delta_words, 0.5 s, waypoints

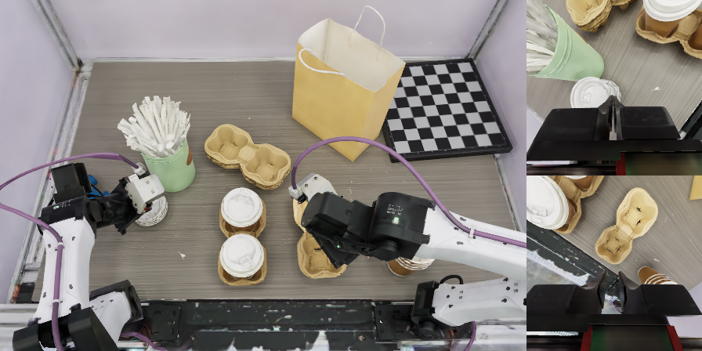R 128 781 286, -24 88 40, 77 -9 64, 24. L -256 845 401, 57 63 52, 50 24 -83, 3. Camera 951, -1 87 49, 100 1 0

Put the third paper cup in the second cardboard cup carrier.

R right 113 up 18 away 11 tipaway 6 cw 15 tipleft 3 close 1 L right 0 tipaway 0 close 1
